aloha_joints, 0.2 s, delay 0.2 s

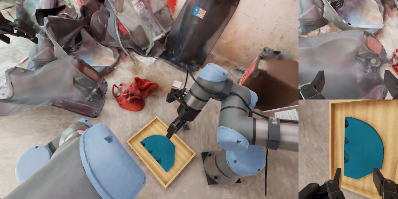R joints -23 -54 -151 -50 115 26, 121 -123 144, -30 36 -88, 60 -65 -47, 50. L joints -46 -53 -111 -86 71 41, 366 405 425, 46 0 -89, -2 -100 0, 87. Camera -109 0 755, 55 -5 -83, -5 -100 2
[-0.798, -0.924, -1.941, -1.495, 1.247, 0.716, 1.00, -0.405, -0.951, -2.642, -0.881, 2.005, 0.458, 0.57]

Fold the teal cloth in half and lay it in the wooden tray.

[-0.798, -0.924, -1.941, -1.495, 1.247, 0.716, 1.00, -0.315, -0.881, -2.557, -1.051, 1.914, 0.535, 0.57]
